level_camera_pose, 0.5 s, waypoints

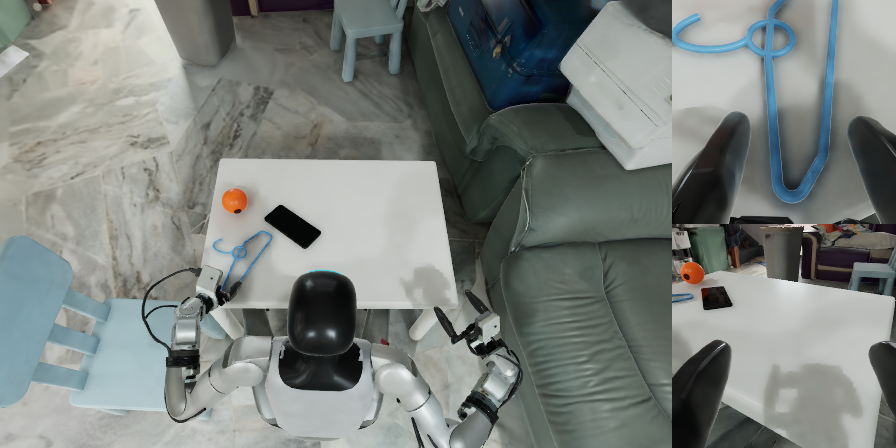R 301 891 292, -48 3 87, 88 1 48, 78. L -266 999 383, 31 58 75, 93 -3 -36, 56. Camera 1464, 2 87 49, 100 -2 0
R575723323452503587588501548078 L433750346531558575593497464056

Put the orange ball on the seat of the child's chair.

L433736362527556578595497470078
